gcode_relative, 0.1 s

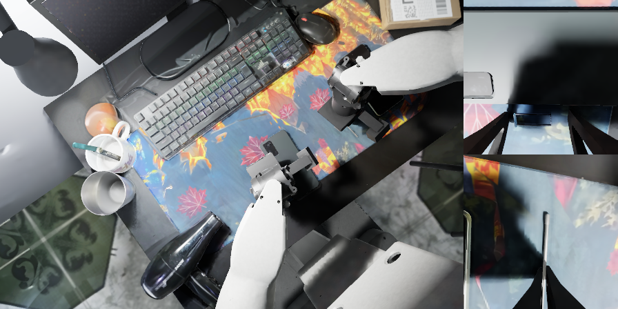R 323 -253 16, -25 -3 -97, -5 100 -2, 4. L 330 -31 15, 0 -12 -99, -99 16 -2, 59. Camera 387 44 904, 5 -5 -100, -67 -74 0

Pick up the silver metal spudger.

T1 G91 G1 X0.0 Y-0.6 Z0.3 A0.0 B0.0 C0.0 S0.0
T2 G91 G1 X0.0 Y0.0 Z0.0 A0.0 B0.0 C0.0 S61.2
